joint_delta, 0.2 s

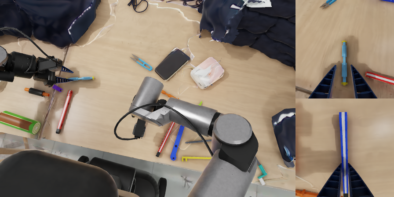R joints -74 -41 89 -97 110 -67 -10, 324 -77 19, 0 0 -100, 0 100 0, 12. L joints -27 63 -38 -69 -58 -57 4, 389 279 44, 23 -66 -71, -95 -32 -1, 32. Camera 189 -120 911, 21 6 -98, 26 -97 0

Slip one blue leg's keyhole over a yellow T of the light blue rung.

R500500500500500500500488 L496475495530497499519500
